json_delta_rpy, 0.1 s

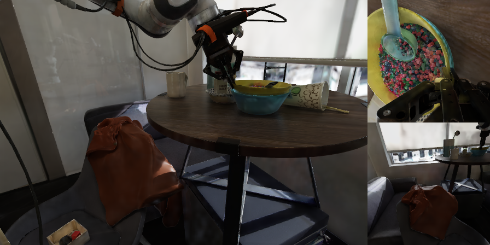R 648 -369 88, 22 -35 -91, -56 72 -42, 5. Camera 67 -609 209, 75 56 -36, 58 -81 -5

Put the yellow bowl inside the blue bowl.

{"arm": {"position": {"x": -0.2, "y": 0.3, "z": -0.7}, "grip": 0.00}}
